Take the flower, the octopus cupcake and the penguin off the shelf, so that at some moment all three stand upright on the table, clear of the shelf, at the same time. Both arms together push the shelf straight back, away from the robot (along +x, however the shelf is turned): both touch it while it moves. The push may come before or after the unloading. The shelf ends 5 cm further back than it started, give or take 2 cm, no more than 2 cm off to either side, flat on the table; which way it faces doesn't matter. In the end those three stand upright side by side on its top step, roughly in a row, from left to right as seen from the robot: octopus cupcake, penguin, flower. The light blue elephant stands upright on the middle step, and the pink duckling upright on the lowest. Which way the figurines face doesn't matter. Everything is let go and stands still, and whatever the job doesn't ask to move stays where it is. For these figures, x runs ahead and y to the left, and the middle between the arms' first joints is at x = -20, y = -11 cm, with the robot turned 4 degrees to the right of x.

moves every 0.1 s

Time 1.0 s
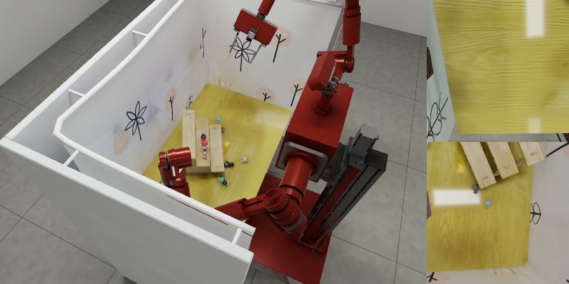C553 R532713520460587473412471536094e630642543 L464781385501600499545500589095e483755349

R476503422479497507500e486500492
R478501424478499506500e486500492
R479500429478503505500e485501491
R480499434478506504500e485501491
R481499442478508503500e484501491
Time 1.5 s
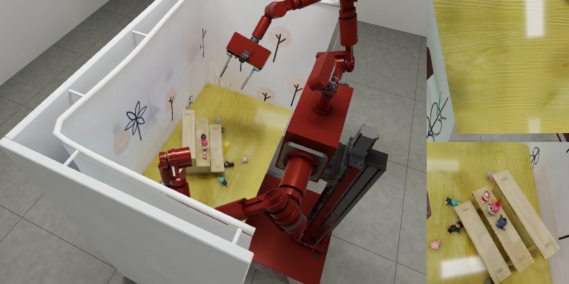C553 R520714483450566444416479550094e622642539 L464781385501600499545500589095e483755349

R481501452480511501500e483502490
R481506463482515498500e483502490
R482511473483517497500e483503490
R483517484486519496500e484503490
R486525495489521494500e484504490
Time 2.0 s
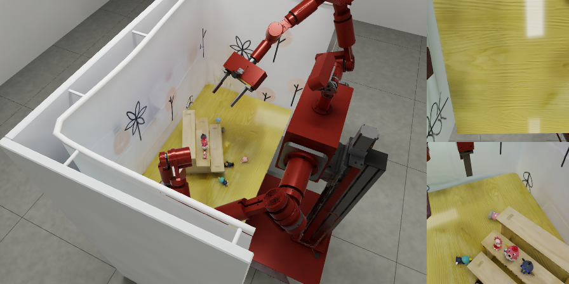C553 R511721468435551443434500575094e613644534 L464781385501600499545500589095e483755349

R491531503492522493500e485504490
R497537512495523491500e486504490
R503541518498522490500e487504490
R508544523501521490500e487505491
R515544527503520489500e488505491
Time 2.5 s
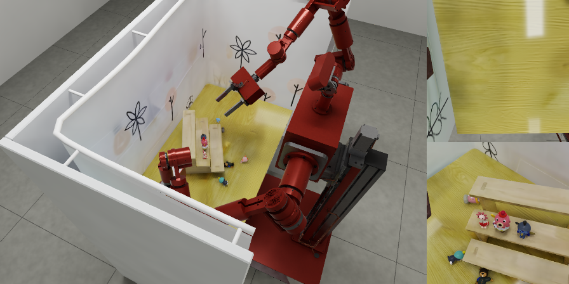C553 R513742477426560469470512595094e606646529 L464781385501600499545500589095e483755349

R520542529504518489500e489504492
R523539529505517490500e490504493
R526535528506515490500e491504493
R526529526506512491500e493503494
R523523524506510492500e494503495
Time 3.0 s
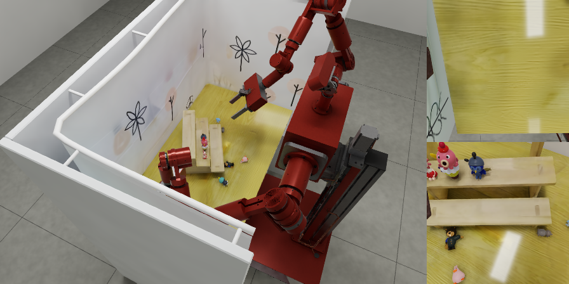C553 R526760491434575495498505600094e602648526 L464781385501600499545500589095e483755349

R520518519506509494500e494503496
R515512514504507496500e496502497
R509506507502503497500e498501498
R503502503e500500500
hold
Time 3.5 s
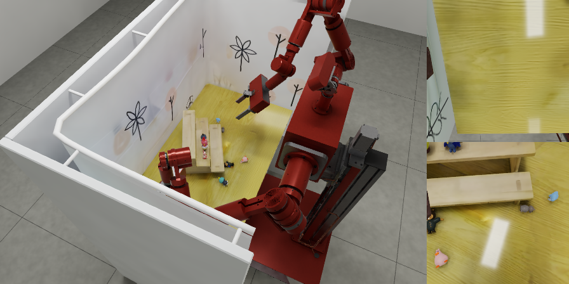C553 R532765496438579503505500600094e600649525 L464781385501600499545500589095e483755350

hold
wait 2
R498505500500500499495 L506503506500503500495
R497511499500500497495 L513506512500507500495
R495519498500499495490 L525512524500513500490e501503502
R494525497500499494490e470521514 L533516533500517500490e501503504
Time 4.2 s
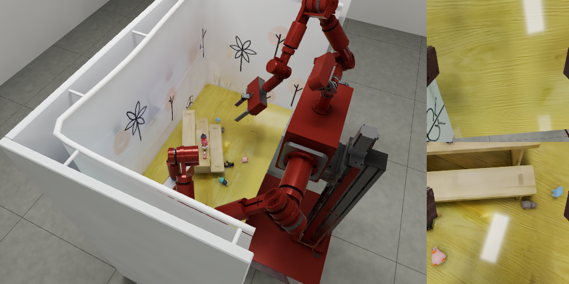C553 R531771496443582503504499600085e594653526 L472784393501600499557500582085e484757352

R494532496500499493490e463529518 L540519539501520500490
R493536495499498491490 L543521541501522500490
R492540495499498490490 L545522543500523500490e501500521
R492543496500499490490 L544521543500522500490e499494521
R492544495500498489490e465548517 L543520541500522500490e510508534
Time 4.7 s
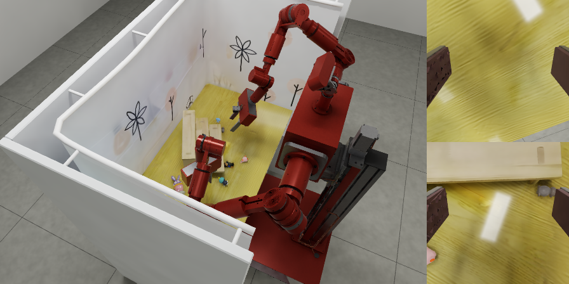C553 R526791493457590501499499600068e576670532 L494795414500600499585500553067e486759364

R492544495500498489490e467553522 L544521542500522500490
R493540497499499490490 L545521543501522500490
R494536496499499491490 L545521543501523500490
R495530497500500494490 L542520542500521500490e535520543
R496526498500500495490e489535508 L540519540500520500490e539521541
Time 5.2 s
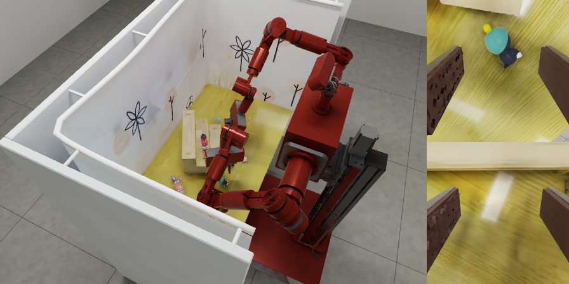C553 R522809491470596499497500600051e565691538 L517806437500600500599500515049e498767384

R496520499500499497490e492532511 L530520529501514499490
R496517501499500499490 L516520520501509500490
R496514501500500500490 L504519510500504500490e519516504
R497512501500500500490 L498517504500501500490
R495506502500500499490e498516508 L495509504500500500490
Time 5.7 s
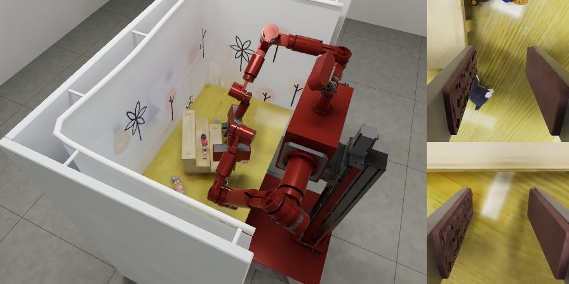C553 R520817492472596499496500600035e562701541 L523813444500600501600500503031e507772390

R500500500500500500490 L500500500500500500490
R500500500500500500490 L500500500500500500490
R499501501500499500490 L504509498499500500490
R499500501500500500490 L505502497500500500490
R500500500500500500490 L502499499500500500494
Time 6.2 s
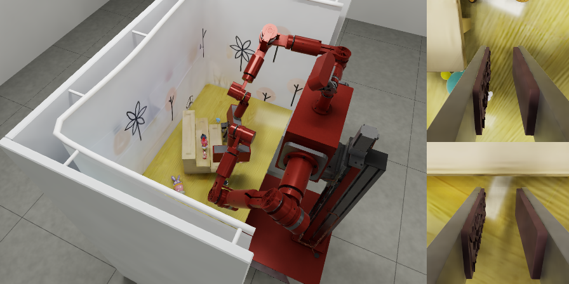C553 R519817492472596499496500600018e562703542 L524815444500600501600500503014e507773389

R500500500500500500493
hold
hold
hold
R497500501 L496503501
R494500502500501500500 L492506503
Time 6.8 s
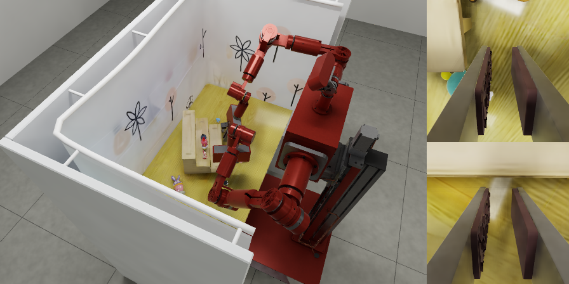C553 R518817492472596499496500600014e562704543 L523815444500600500600500503013e507773389

R493500503 L492504504e508507501
R493501503e500512506 L492501503e511508503
R490500503e500514507 L492500504
R488500504 L489500504
R488500505 L487500505
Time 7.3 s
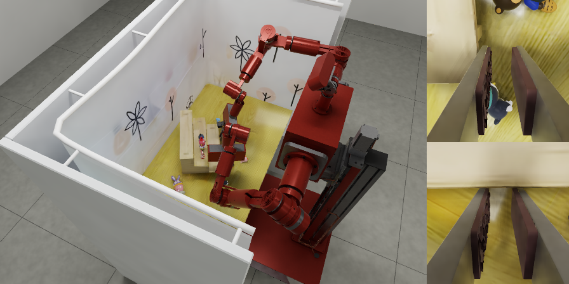C553 R514817494472596499496500600014e562707545 L518816446500600500600500503013e509774390

R487500505 L486500505e502500502
R487500505 L486500505e503501503
R487500505e500512504 L488500505
R489500504e500513504 L489500504
R490501504 L490500504
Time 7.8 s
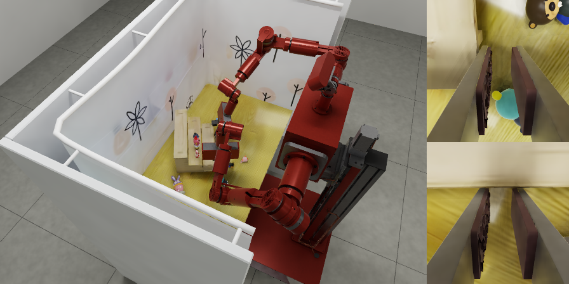C553 R507817497472596499496500600014e562712546 L511816448500600500600500503013e508772391

R493501503 L492500503
R495500502 L494499502
R497500501 L497499501
Le504502501
Le504503501
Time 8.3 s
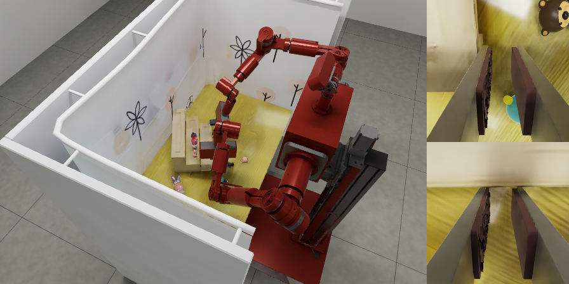C553 R505817497472596499496500600014e562713546 L509816449500600501600500503013e507772391

hold
hold
hold
L508498498
L515496495
L510489497501503499533
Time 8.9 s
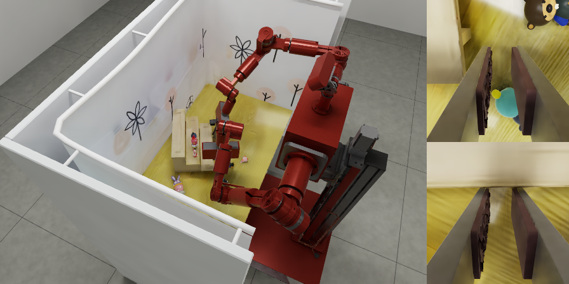C553 R505817497472596499496500600014e562713546 L512814448500600501600500503020e508772392

L502482500502505499533
R508497497 L490470506503508499518
R515495494 L481461509504510499500
R511486488500501502537e501494500 L475453512505512499500
R505478484500501504537e500490496 L473449513505514499500
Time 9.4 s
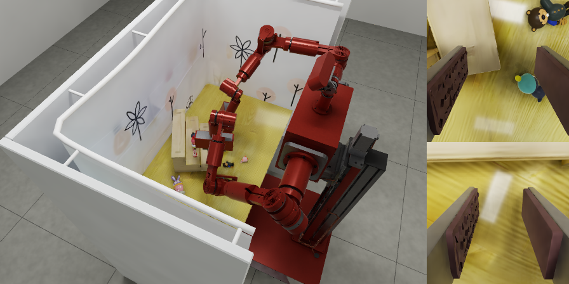C553 R509814494471596500498500600038e562710546 L505796452503600507599498484045e501760395

R497465477500501508522 L473447514505514499500e470450502
R491456472501502510500 L473447514505514499500e471446499
R489457472501502510500 L470452514506514500500
R491461475500502509500e500483483 L469457516506514499500
R493472482500501507500e500493491 L468478518505513499500
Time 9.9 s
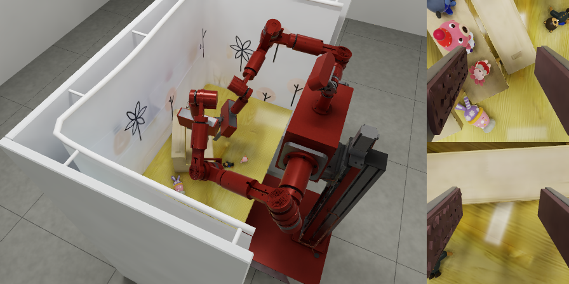C553 R505793481456590501502500600050e562699538 L490772460508599515590499457045e491737396

R496483489500501504500 L468496519505511499500
R499492495 L477506513503508499500
R499498499 L486507509502504500500
L494504504
Re499505503 L498501501
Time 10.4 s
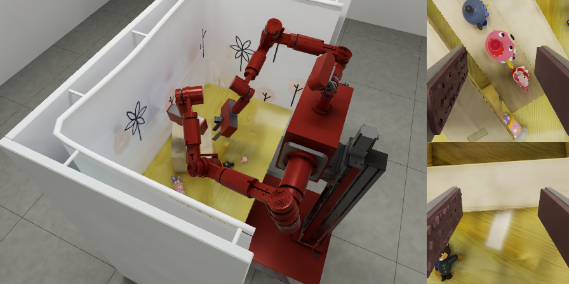C553 R504790479453588502503500600050e562698536 L481774465511598518586500448045e490732396

Re499505503
hold
hold
hold
L501507500500496500500
L502513500500491500500
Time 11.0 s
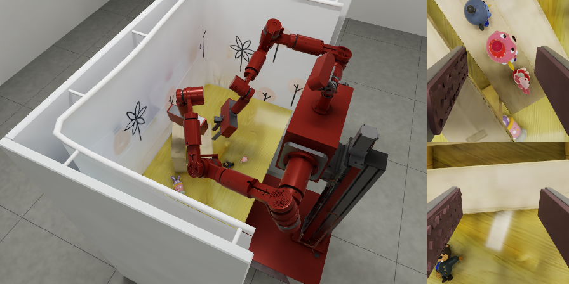C553 R504790479453588502503500600050e562699537 L481774466510598519587501450045e490733396

L503524503500493499500
L503532505500496500500
Re499509504 L503527504
Re498511505 L503519503
L501509502500500499495
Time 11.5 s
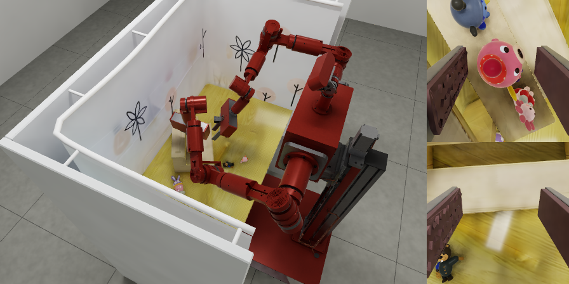C553 R504790479453588502503500600050e562701538 L483787467509598519590500457044e492742395

L500503500500500499495e498498498
L500500500500500500490
L500500499500500500490
L500500500500500500490
L500500500500500500490
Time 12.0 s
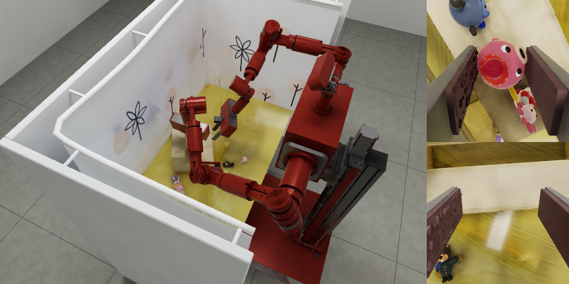C553 R504790479453588502503500600050e562702538 L482787467509598519590500457031e491742395

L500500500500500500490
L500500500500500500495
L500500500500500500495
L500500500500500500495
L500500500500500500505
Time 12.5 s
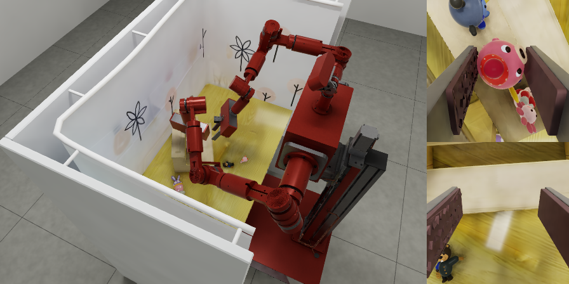C553 R504790479453588502503500600050e562702538 L482787467509598519590500457031e491742395

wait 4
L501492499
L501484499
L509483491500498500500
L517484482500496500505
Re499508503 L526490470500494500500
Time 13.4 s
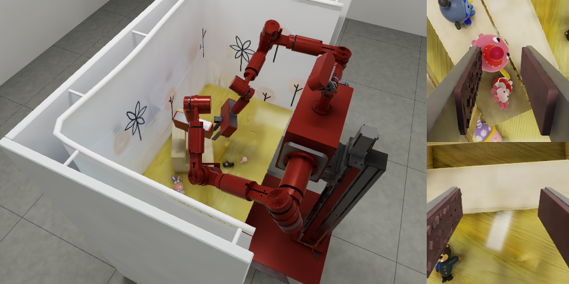C553 R504790479453588502503500600050e562702538 L486780464508598520592500460026e490741394

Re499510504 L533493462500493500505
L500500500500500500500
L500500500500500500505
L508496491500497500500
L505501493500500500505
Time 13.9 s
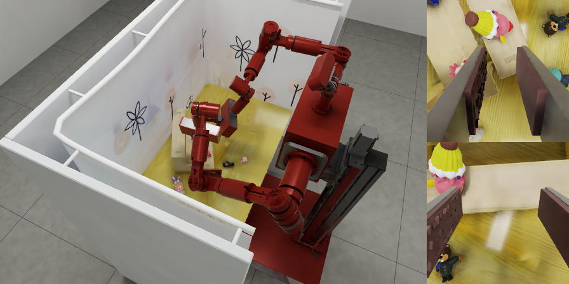C553 R504790479453588502503500600050e561704538 L494779456508598520594500465020e490747390

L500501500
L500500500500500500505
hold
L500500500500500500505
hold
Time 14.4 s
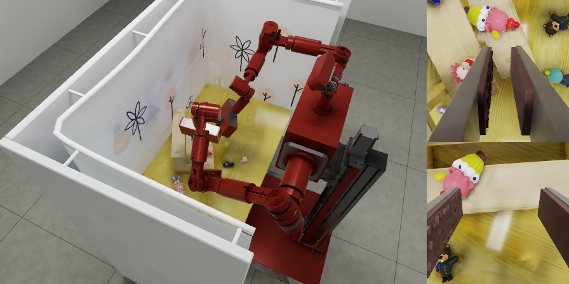C553 R504790479453588502503500600050e561704539 L493779456508598521594500466011e490747390

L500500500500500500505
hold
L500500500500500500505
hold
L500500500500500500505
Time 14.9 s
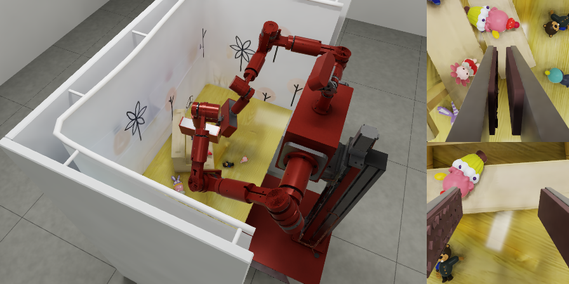C553 R504790479453588502503500600050e561704539 L493779456508598521594500466004e490747390

hold
L500500500500500500505
hold
L500500500500500500505
hold
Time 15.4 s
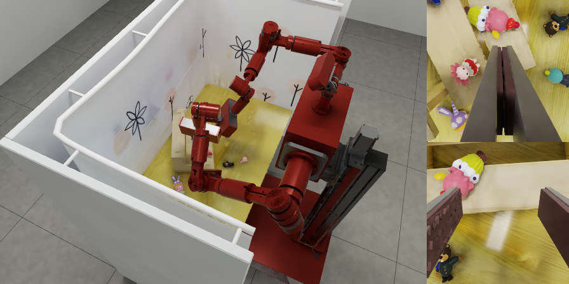C553 R504790479453588502503500600050e561704539 L493779456508598521594500466000e490747390

R502504507501504501493 L502502503502496500540
R504507514501508502493 L503504506503492501540
R507513526502514504488 L506508512506485502537
R510518535503519506490 L508511517510479503517
R512522544504523508500 L510516519512474503500e511529493
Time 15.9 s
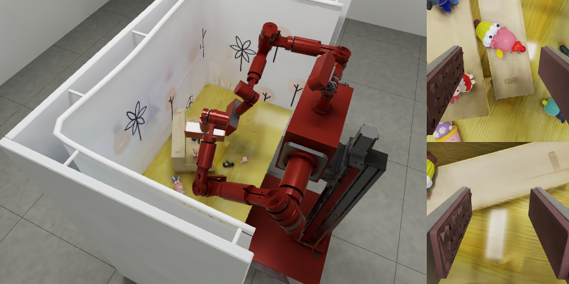C553 R508796491449584517529498596037e561707539 L496782462497594533600505493051e494756389

R513524548505527509500e496524499 L510518519513470503500e516531495
R514525550505527508500e496531498 L509519513513470504500
R515526549504527508500 L507519508514470504500
R513522543504524507500 L505521501514469504500
R511519536504520506500 L503522496514469503500e555550498
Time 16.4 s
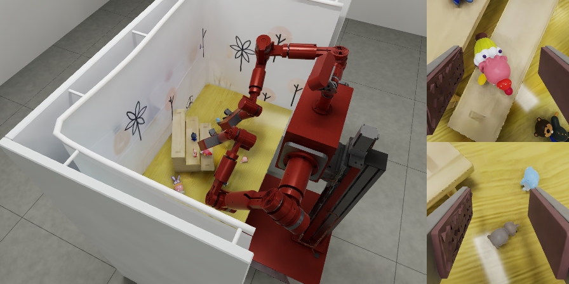C553 R514807514452575545567499574037e560718538 L498792466470584545588507546051e505773386

R508514525503514504500e501525504 L502520492512474503500e573552500
R506509516501509502500e502522506 L502518489509477502500
R503504508500504501500 L501513491506485501500
R500501502 L501508494504491500500
L500504497502496500500
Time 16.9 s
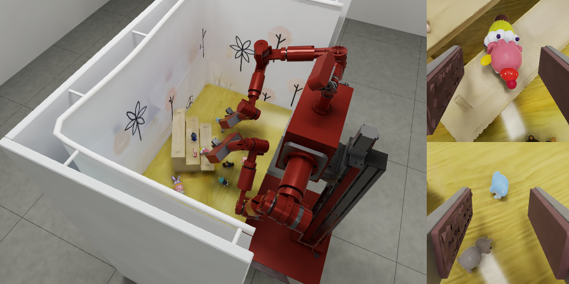C553 R517812522456572554577500563037e560726540 L499799462451576544567500575051e534791385

Re501506502
Re501506502
hold
hold
hold
L495507505
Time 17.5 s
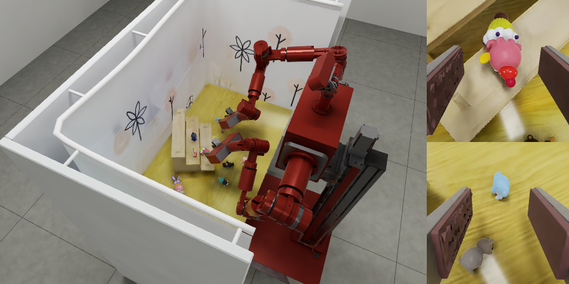C553 R516812522456572554577500563037e560727540 L498800463451575544566499575051e534791384

L491514510
L486521512
L483525514e502503494
L487521511e504503497
L492515507
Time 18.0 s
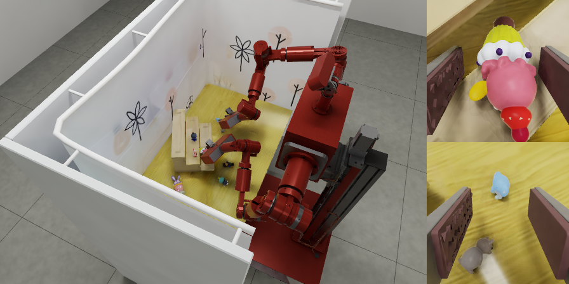C553 R516812522456572554578500563037e560727540 L492810469451575544566500575051e534792382

L496506504500500500493
L499501501500500500493
L500500500500500500485
L500500500500500500485
L500500500500500500485
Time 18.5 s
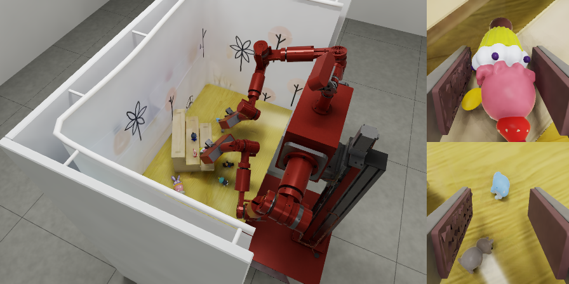C553 R516812522456572554578500563037e560727540 L491811469451575544566500575040e534792382

L500500500500500500493
L500500499500500500493
L505494496500500500493
L510487492
L515485489500497495490
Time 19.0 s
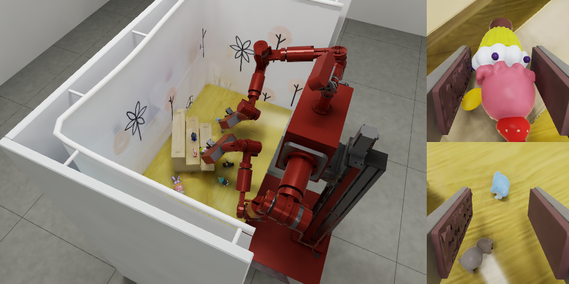C553 R516812522456572554578500563037e560727540 L494807467451576543565499576040e535792383

L519486488499495489490
L523487489499493484490
L526489488500491480490
L525489488500490479490
L523489488499491479490e473484511
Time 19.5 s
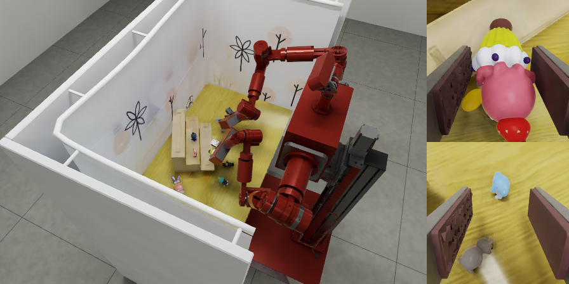C553 R516812522456572554578500563037e560727540 L506802460473589536549480585039e536787393

L517492487499492480490
L511494485499491480490
L506497487500486483490e487495500
L502498489502483486490e492499497
L499501489502482488490
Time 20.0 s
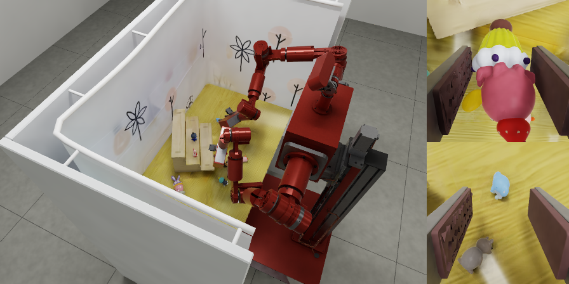C553 R516812522456572554578500563037e560727540 L510800454494594534519468593039e529783395

L497502489501481488490
L495503489502481487490e496502494
L493503489502481488490e493503490
L491504488501481488490
L491504488502481488490
